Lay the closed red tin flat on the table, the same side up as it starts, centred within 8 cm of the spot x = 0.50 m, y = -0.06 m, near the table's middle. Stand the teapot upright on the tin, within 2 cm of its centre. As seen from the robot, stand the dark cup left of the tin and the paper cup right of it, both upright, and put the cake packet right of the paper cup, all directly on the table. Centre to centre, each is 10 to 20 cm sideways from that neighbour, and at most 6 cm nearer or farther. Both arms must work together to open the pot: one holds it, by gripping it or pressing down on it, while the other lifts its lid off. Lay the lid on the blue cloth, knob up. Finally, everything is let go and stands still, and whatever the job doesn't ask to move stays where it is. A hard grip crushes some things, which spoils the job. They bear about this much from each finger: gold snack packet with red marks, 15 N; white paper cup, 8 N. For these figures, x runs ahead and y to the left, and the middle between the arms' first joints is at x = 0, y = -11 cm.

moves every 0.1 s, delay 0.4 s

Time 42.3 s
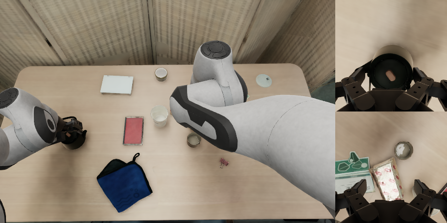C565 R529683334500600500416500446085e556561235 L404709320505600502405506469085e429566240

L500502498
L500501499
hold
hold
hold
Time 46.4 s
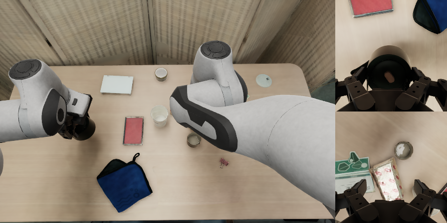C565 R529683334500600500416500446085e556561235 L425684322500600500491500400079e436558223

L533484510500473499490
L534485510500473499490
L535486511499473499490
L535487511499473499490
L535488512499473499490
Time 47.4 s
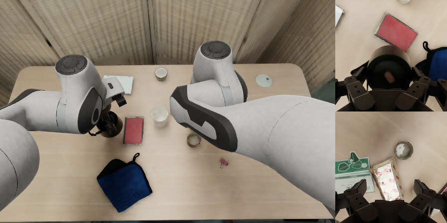C565 R529683334500600500416500446085e556561235 L451683326500600501556501417079e441559224

L529506511498473499490
L522514510499472499490
L516520511499472499490
L510524511500472498490
L506525511501472498490
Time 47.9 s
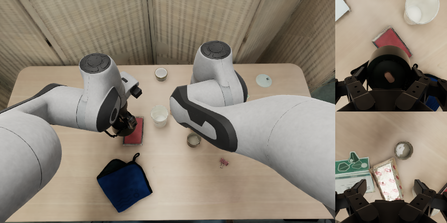C565 R529683334500600500416500446085e556561235 L463685327499600500581501442079e444560228

L505515511501480498490
L504513510501482498490
L505509509501483497490
L505508509501484497490
L504504509501487497490
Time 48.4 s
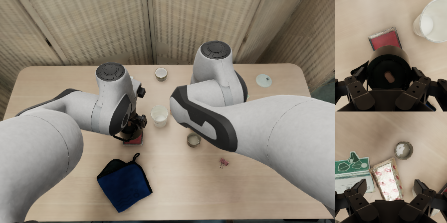C565 R529683334500600500416500446085e556561235 L465697327498600499596502471079e447563235

L504503509501492497490
L504501509501495497490
L504501509501497497490
L504500508501498498490
L504501508501498498490
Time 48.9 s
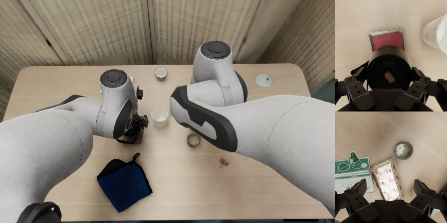C565 R529683334500600500416500446085e556561235 L466703327498600499599502487079e449566239

L504501508501498498490
L504499508501498498490
L504497508501498497490
L504497508501498497490
L503497508
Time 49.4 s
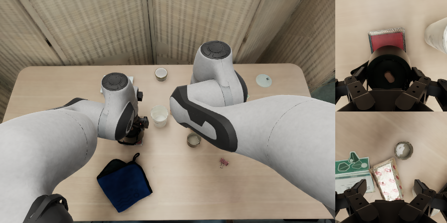C565 R529683334500600500416500446085e556561235 L466706327498600499599502488079e450567241

L503497508
L503497508
L503497507
L502497507
L501496506
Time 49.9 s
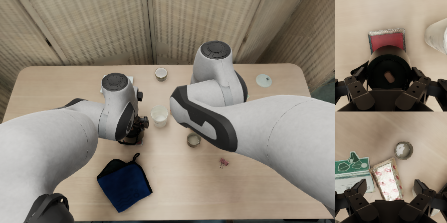C565 R529683334500600500416500446085e556561235 L466706327499600499599501489079e450567241

L501497504
L500497502
L500498499
L500498498
L500499497
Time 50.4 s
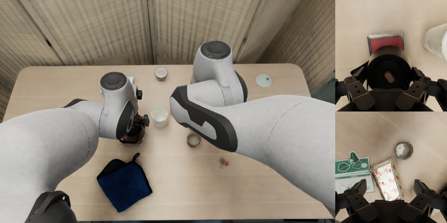C565 R529683334500600500416500446085e556561235 L466706329500600500600500491079e450568242

L500499497
L500500497
L499501498
L499501498
L499501498
L499501498
L500501498
L500501498500500501514
L500501498500500500506
L500501499500500500506
hold
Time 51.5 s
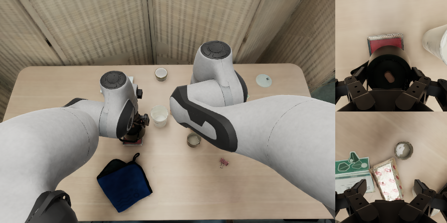C565 R529683334500600500416500446085e556561235 L466706330500600500599500490079e450568242

hold
hold
hold
hold
hold
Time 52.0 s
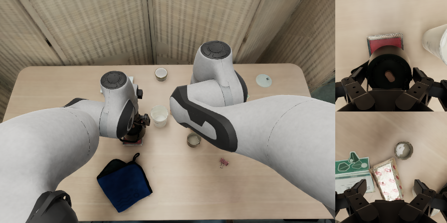C565 R529683334500600500416500446085e556561235 L466706329500600500599500490085e450567241

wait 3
L498498497
L498495495
L498486495
L498477495
L498470495502505500500
L497467495504509500500
L495469495507516499500
L492472494509521499500
L487476495511524498500
L484479497512525497500
L480484497512526496500
L480487498512526495500
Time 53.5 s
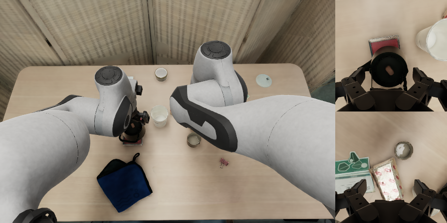C565 R529683334500600500416500446085e556561235 L467696330503600505598498479085e448564235

L480490498512526494500
L480493499512526493500
L480495499512526492500
L480496500511526492500
L480497501511526492500
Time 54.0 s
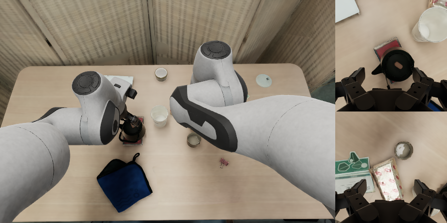C565 R529683334500600500416500446085e556561235 L460691331511598516586498449085e443561230

L480497502510526492500
R489501500 L482497501509527491500
R478502500 L483496504508527490500
R464504499 L486495506506524490460
R453505500 L488496508505521491460
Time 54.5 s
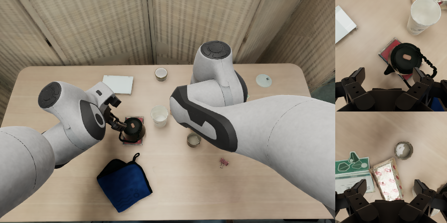C565 R529683334500600500416500446085e555561235 L453691331528593523566499425085e440560228

R447506501 L489499509504519492460
R460506505 L493502509503514494466
R461508507500502499500 L492504509502513494475
R461509509 L492505509502514493484
R455509509 L489505509502516492493
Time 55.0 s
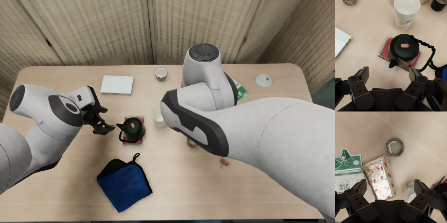C565 R518683331499600500416499445085e554561235 L446689330545587520541500409063e436560229

R462508509 L490505509501512494500
R460508508499502500460 L488506509501512494500
R458509508499503500460 L489507508500514493500
R453509508499503499460 L488507507500516492500
R462508508499502499461 L488507506500513494500
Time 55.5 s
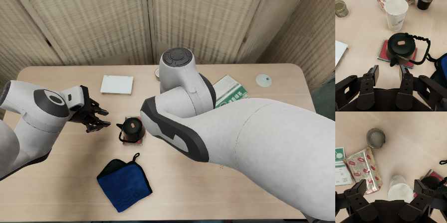C565 R503684330500600500416500446085e550562238 L443689331554583515526500403038e433562233

R459509507499502499471 L489511506499514495500
R458509507499502499481 L491514504499516495500
R454509507499502499490 L493515503498517495500
R461508507 L493514503498514496500
R464510507 L496515503498513496500
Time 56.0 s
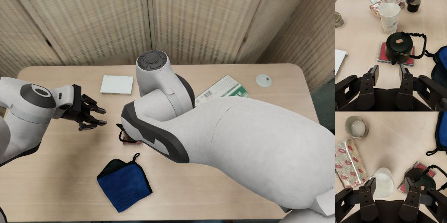C565 R489685329499600501415500447043e546565241 L441690332563577509512501401038e430565239

R469510508 L498514502498512496500
R472511508 L500513501498511497500
R474510508 L500512500498510498500
R477510507 L500510500498509498500
R482508507 L499508500498508499500
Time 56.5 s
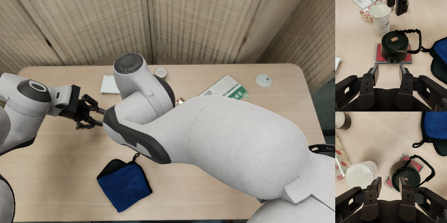C565 R476687328499600501415500448033e541568245 L441693332569573499497501400038e428570245

R486509507 L500508500498506499500
R490510506 L500509500499504500500
R491511506499502499500 L501510499499504500500
R491512506 L502511499499503500500
R491512506 L503511500
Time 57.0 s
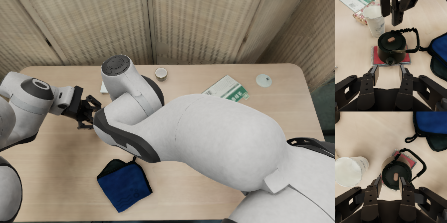C565 R470688328499600501415500448033e538570247 L442695332570571494490501401038e427573249

R492510506 L501510501
R493508507 L500508502
R493506507 L498506502
R494505507 L497505503
R494505507 L497505503
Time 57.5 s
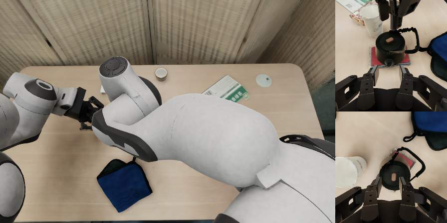C565 R469690328500600500414500448033e537571248 L444697331571570492488500401038e427574251

R494506507 L497505503
R495506506 L497504502
R496505504 L498503501
R498502502e495503501 L498501500
hold
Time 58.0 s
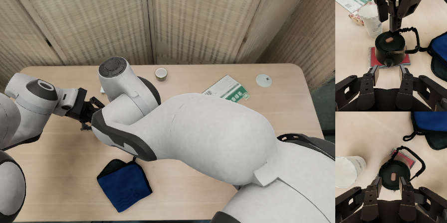C565 R468691329500600500414500449033e537572249 L444698331571570492488501401038e426574251

R501498499
R501497498
R502498498
R502498498
R501498497
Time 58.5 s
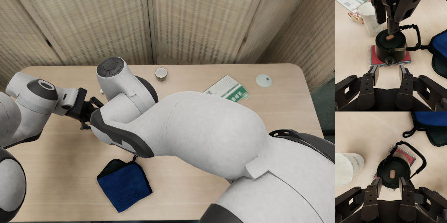C565 R466693330500600500414500449033e536574251 L444699332570570491487500401038e426575252

R501498497
R501497497
R501498498
R502498498
R502499498
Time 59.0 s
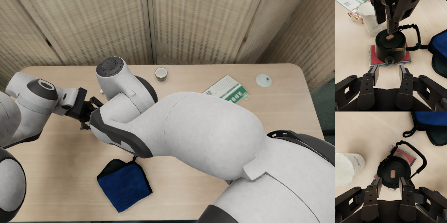C565 R467693330500600500413500450033e535574251 L444699332570571491487500401038e426575252

R502500498
R502501498
R501501498
hold
hold
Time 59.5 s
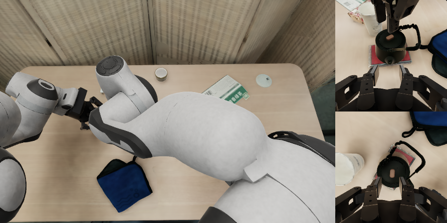C565 R467692330500600500414500449033e535573250 L444699332570571491487500401038e426575252

hold
hold
hold
R497507500500502500500 L505506496
R495512499500504500500 L509512493
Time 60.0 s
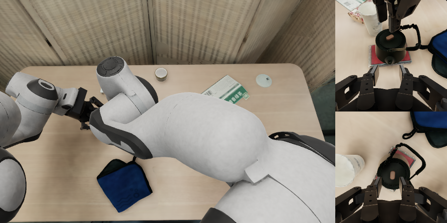C565 R467692329500600500414500449033e535573250 L444699332570571491487500401038e426575252

R495513499500504500500 L510513493
R494517500501505500500 L511515494
R493519502501506501500 L511515497
R493520503501507501500 L510514499
R494519503501506501500e488508504 L510514501501500500500
R494516504501505501500e488508503 L510515502
R494514504502504501500 L510515502
R494514504 L508514503
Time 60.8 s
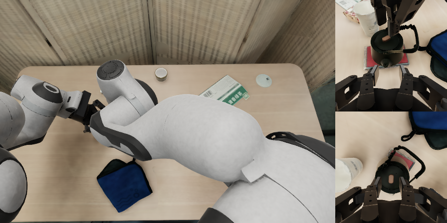C565 R467695327501600499413500451033e534574250 L447702329570571489486499401038e426575252

R495515504 L506512503
R496513504 L505510504
R496511504 L504508504
R495509505 L504508504
R495507505 L504508504
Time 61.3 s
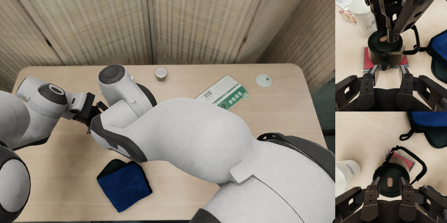C565 R467699327500600499412500453033e532575250 L449704328569571488485498401038e427576253

R495507505 L503507503
R495507505 L502506502
R495507504 L500503501
R496505503
R497503503 L498499501
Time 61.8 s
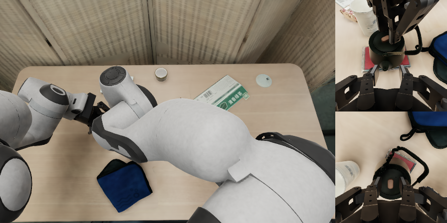C565 R467700327500600499412500453033e532575250 L450705329570571489487498401038e427576254

R498500503 L498498501
R499499503 L499498501
R499499502 L500498501
L501498500
L501498500
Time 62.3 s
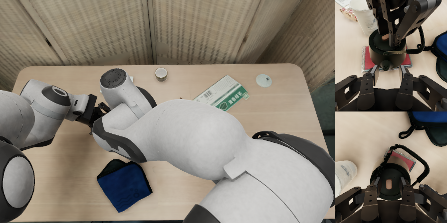C565 R466702327499600500411499455033e531576251 L450707329570571490486500401038e427577254

L500498501
L500498501
L500498501
hold
hold
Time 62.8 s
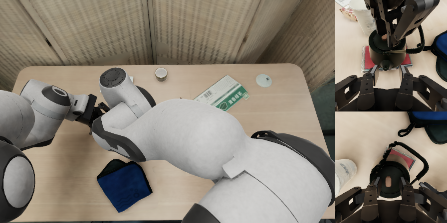C565 R465701328499600500411499455033e531576251 L450706330570571490486500401038e428577254

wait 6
L502499501
L505498503
L505499503
L504499503
L503500502
L502500501
hold
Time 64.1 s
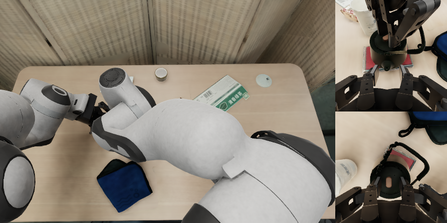C565 R466702328500600500411500455033e531576251 L450706330570571490486500401038e428577254

hold
L501500501499499500462
L501500501499500500462
L501501500500500500466
L501501500500500500475
L501501500500500500485
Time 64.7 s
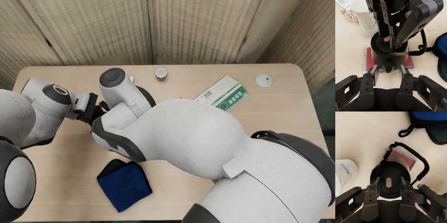C565 R466701328500600500411500455033e531576251 L451706330570571490486500401034e428577254

L500501500500500500488
L500501500500500500488
L500501500500500500488
hold
hold
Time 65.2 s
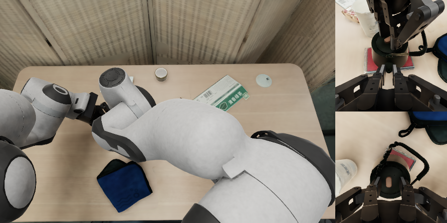C565 R466701328500600500411500455033e531576251 L451705331570571490486500401013e428577254

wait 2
R500500500500500500467
R500500500500500500467
R500500500500500500470
R501500500500500500480
R499501499499500500489
R499501499499500500490
R499501499499500500490
hold
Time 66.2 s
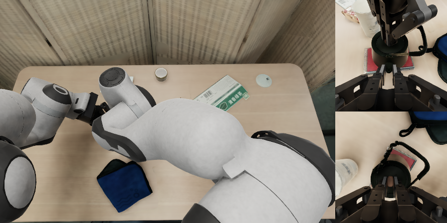C565 R466701328500600500411500455011e531576251 L451705331570571490486500401013e428577254

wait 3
R499495500
R499490500
R499481500
R499473500
R499461495501499501490
R500453489501498501490
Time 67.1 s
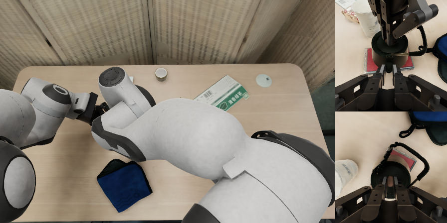C565 R466701328501600499411500455011e531576251 L451705331570570490486500401013e428577254

R501453486
R501469472500496501490
R501486460500494501490
R502502449499493501490e506481469
R502511444499492501490e504482469
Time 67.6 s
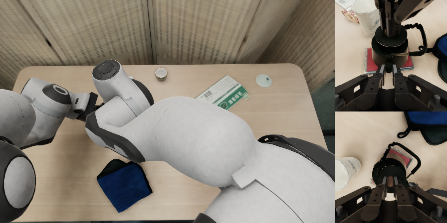C565 R464690327501600500411501454011e533573247 L451705331570570490486500401013e428577254

R501513445501492502490
R502512448502492503490
R505506465502494504490
R505506466502494504490
R504506465502494504490
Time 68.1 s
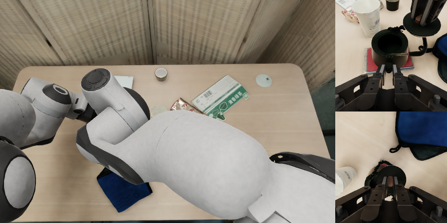C565 R463689312503600498415502448011e534568240 L451705331570570490486500401013e428577254

R502509458502493504490
R502506465501494504490
R501506463501494504490 L500501500500500500528
R501507462502494504490 L500501500500500500528
R500509457502493504490 L500501500500500500526
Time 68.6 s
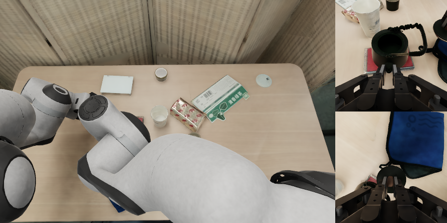C565 R463694298503600499419502442011e535565235 L451706331570570490486500401013e428577255

R501506465502494504490 L501499500500500500518
R501512467502495503490 L501496500500501500509
R501518469502496503490 L501495501
R501521472502496503490 L500495500
R501527479502497503490 L493488501
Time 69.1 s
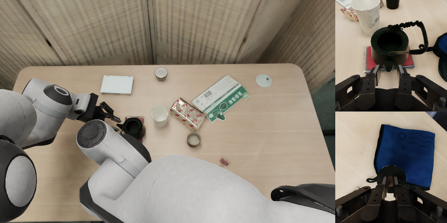C565 R462699284503600498424501435011e535564231 L451707330570571490487499401039e428577255

R501531487502499503490 L485482502
R501527496503500503490 L477470502500500502500
R501522501503500502490e486507504 L471461502500500504500
R500516503503500502490e488506501 L468454501500500506500
R500509504503500502490 L472449499500500509540
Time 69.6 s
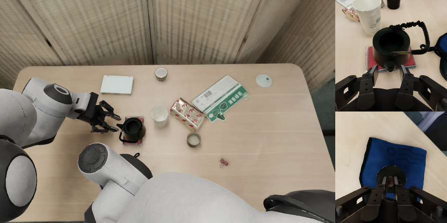C565 R463706274502600498427500432011e533564230 L450706332570571491486500401040e428576254

R498504503502500503490 L477447496500500511540
R498502503502500503490 L481447494500500512540
R499501503501500503490 L488460492499500509533
R499501503501500503490 L481471486499500509524
R499501503501500503490 L471480481499500511516
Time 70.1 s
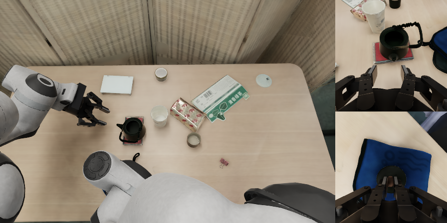C565 R463712273503600499427501432011e530566231 L439692335564577493486502401052e427572248

R500502502e496500494 L461485478499500512507
R501502501e495500494 L455489476500499513500
L454492475501499513500
L454496475502499514500
L468498478501499511500
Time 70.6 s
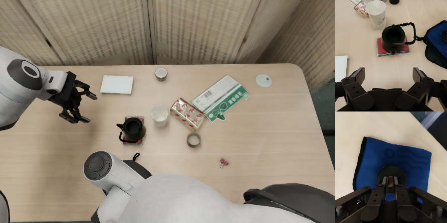C565 R463712274501600499426500433011e529566231 L430681334553585493485501401085e428566240

L468499479501499510500
L465499479501499511500
L458500478502499513500
L467499480501498510500
L466498479501498510500
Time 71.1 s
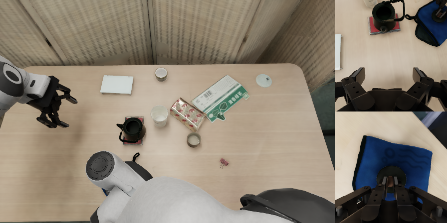C565 R463712274500600500427500432011e528566230 L415679329540591494485500401085e428563235

L463498478502498511500
L458499478502499512500
Re497500495 L468499480502499509500
Re497500494 L467499479502499509500
L464499479502499511500
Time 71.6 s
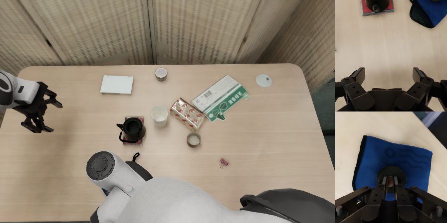C565 R463712274500600500427500431011e528566229 L400679325527596496485500401085e427562231

L461499478502499512500
L469499480501499509500
L474500481501499508500
L478502483501499507500
L481503484502499507500
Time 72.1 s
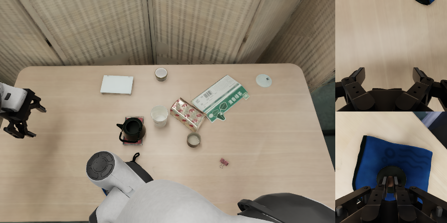C565 R463712274500600500427500432011e527566228 L386679320514599498485500401085e426561229

L483503485501499506500
L486502485501498505500
L489501486501498504500
L493501488501499503500
L496503489
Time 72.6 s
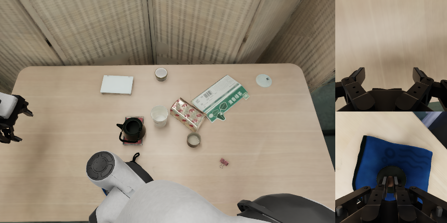C565 R463712274500600500427500432011e527566228 L376680317505600499485500401085e425560227

L497505489
L497508489500499502500
L497509489
L497507490
L498506491
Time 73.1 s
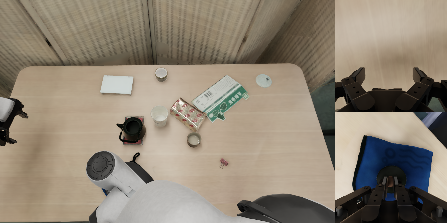C565 R463712274500600500427500432011e527566228 L373681316502600499485500401085e425560227

L498504492
L498504492
L498504493
L498504493
L499503493
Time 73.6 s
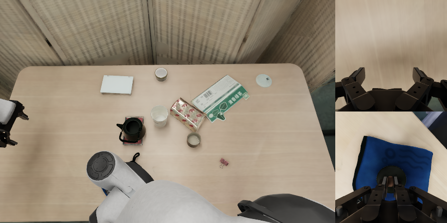C565 R463712274500600500427500432011e527566228 L373682315501600500485500401085e425560227

L500502495
L501500497
L501498499
L502497500
L502497500
L502497500
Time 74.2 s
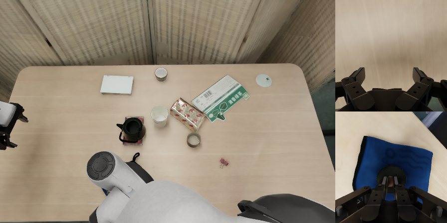C565 R463712274500600500427500432011e527566228 L372684313500600499486499401085e425560226

L502499500
L501500500
L501500500
hold
hold
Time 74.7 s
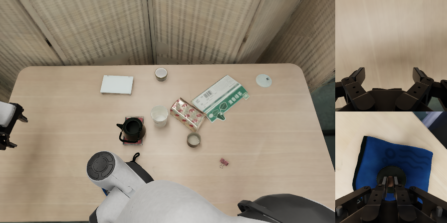C565 R463712274500600500427500432011e527566228 L372683313500600500486500401085e425560226

R500500499500500500526
R500500499500500500526
R500500499500500500524
R498499500500500500515
R496498501501500501506
R495498502
